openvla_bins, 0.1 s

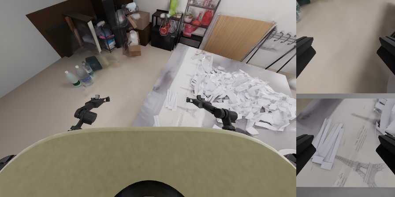R 399 -3 902, -3 -26 96, 100 -1 3, 78. L -404 -8 903, -1 -28 96, 100 -1 1, 78. Base. Camera 1046, 0 -53 -85

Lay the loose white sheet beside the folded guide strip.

128 128 128 128 128 128 255 128 128 128 128 128 128 255 130 128 130
